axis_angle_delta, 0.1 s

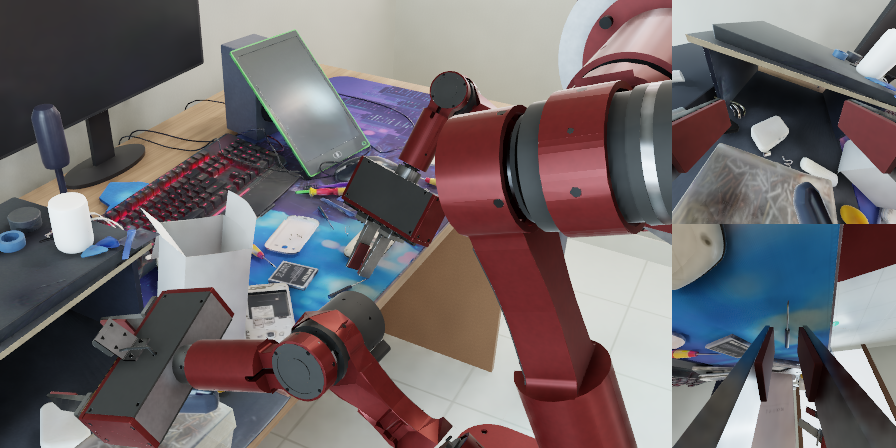R 390 -22 33, 20 53 -82, -94 35 0, 19. L 467 432 147, 93 3 -38, 14 -95 28, 92. Camera -88 859 716, 44 -73 -52, -86 -51 0

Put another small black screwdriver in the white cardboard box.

right position: -0.1 0.0 -0.3; rotation: 0.02 0.23 -0.97 0.3; gripper: 2.0
left position: 0.0 0.1 0.3
